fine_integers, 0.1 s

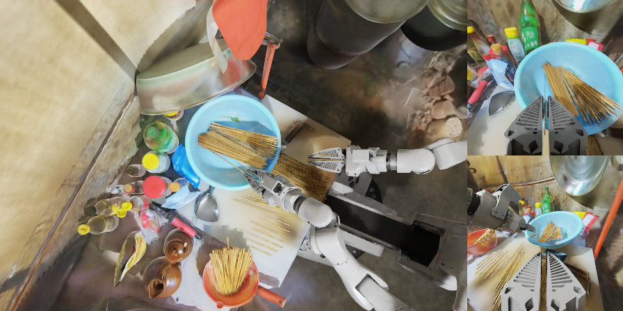R 415 -112 163, 83 32 -46, 31 -95 -9, 12. L 595 20 124, 72 -11 -68, -19 -98 -3, 11. Camera 640 61 1379, 3 -6 -100, -92 -40 0
41535,-11214,16341,-24773,-3250,-14711,1178,59540,1958,12382,28274,-2841,12316,1125

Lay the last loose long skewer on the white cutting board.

41540,-11227,16342,-24776,-3252,-14714,1212,59938,2025,11983,28286,-2841,12370,1244
